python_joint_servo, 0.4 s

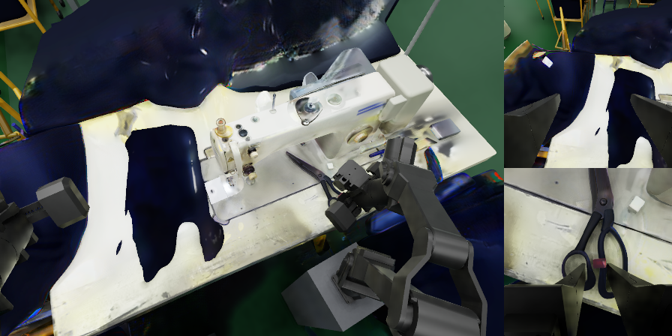R joints -47 68 29 -42 -19 -60, 168 -330 21, 34 10 -93, 26 -96 -1, 22. L joints 0 69 74 -45 0 0, 348 231 280, 76 0 -65, 0 -100 0, 86. Camera 45 -3 718, 40 -21 -89, -47 -88 0
right.servo_j([-0.819, 1.187, 0.509, -0.725, -0.329, -1.054])
right.gripper.move(0.022)
left.servo_j([0.001, 1.203, 1.288, -0.792, -0.001, 0.001])
left.gripper.move(0.086)

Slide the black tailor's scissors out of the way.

right.servo_j([-1.070, 1.504, 0.754, -0.899, -0.363, -1.749])
right.gripper.move(0.011)
